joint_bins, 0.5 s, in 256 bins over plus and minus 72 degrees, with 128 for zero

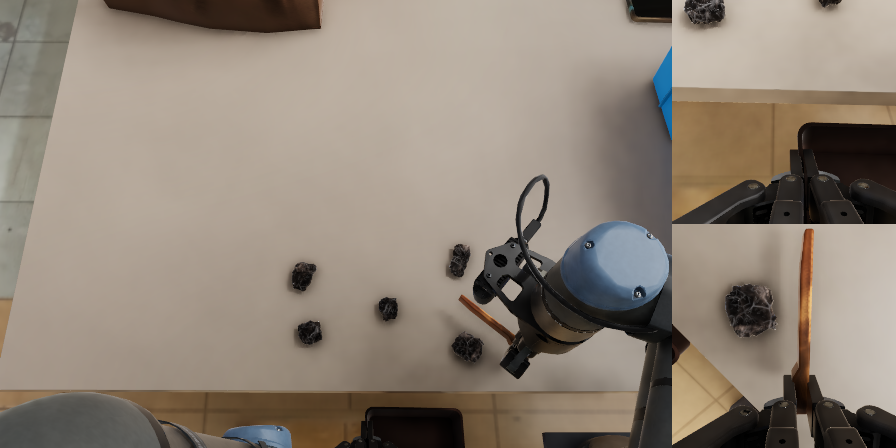R joints -22 -48 -157 -64 90 19, 184 -240 47, 0 0 -100, 76 -65 -1, 9. L joints -176 -118 -142 -2 134 -85, 80 -38 -20, 71 -5 -71, -1 -100 7, 3. Camera 1 -1 854, 40 1 -92, 0 -100 0

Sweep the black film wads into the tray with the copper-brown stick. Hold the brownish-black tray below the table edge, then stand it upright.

129 124 125 135 128 129 0 130 128 128 130 128 130 0
